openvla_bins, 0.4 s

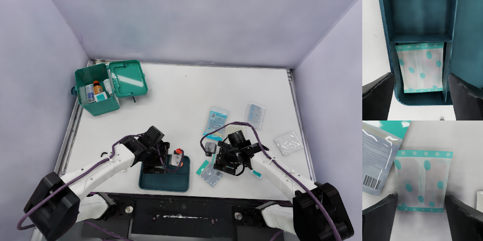R 201 188 843, -36 29 89, 26 -88 40, 62. L -106 178 810, 38 40 84, -7 91 -41, 72. Camera 866, 0 -39 -92

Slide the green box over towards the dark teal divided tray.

127 126 125 128 128 128 143 120 114 107 127 125 123 190
